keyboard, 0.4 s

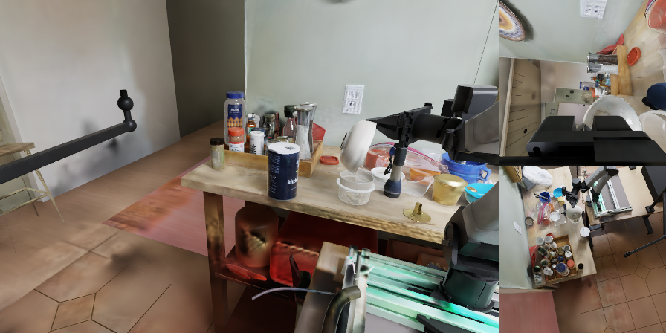R 291 148 632, -54 -1 84, 6 100 5, 3. Camera 363, 0 38 92, 100 0 0

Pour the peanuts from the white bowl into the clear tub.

> a28 r5 w6 k4 l13 x3
